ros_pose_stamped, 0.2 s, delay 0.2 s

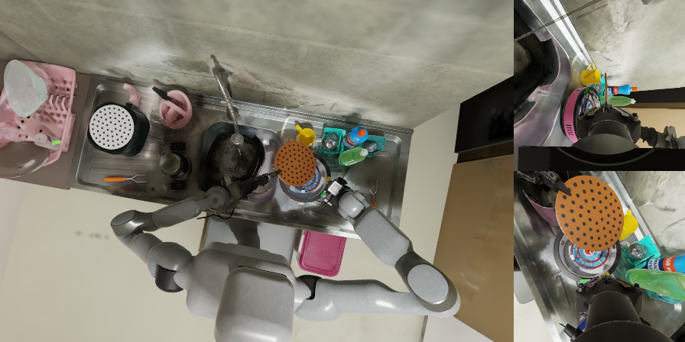R 392 -280 119, 28 12 -95, 87 -44 20, 0. L 390 -64 162, 59 -75 -30, 9 -30 95, 5. Camera 263 3 1490, 8 2 -100, 20 -98 0
right_pose: {position: {x: 0.3918, y: -0.2797, z: 0.1194}, orientation: {x: 0.835, y: 0.528, z: 0.152, w: 0.025}}
right_gripper: {position: 0.0000}
left_pose: {position: {x: 0.3904, y: -0.0636, z: 0.1621}, orientation: {x: 0.775, y: 0.219, z: 0.224, w: 0.549}}
left_gripper: {position: 0.0050}

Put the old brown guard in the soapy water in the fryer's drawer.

right_pose: {position: {x: 0.3459, y: -0.2029, z: 0.0994}, orientation: {x: 0.710, y: 0.678, z: 0.147, w: 0.122}}
left_pose: {position: {x: 0.4343, y: 0.0455, z: 0.1740}, orientation: {x: 0.651, y: 0.470, z: 0.288, w: 0.522}}
left_gripper: {position: 0.0000}
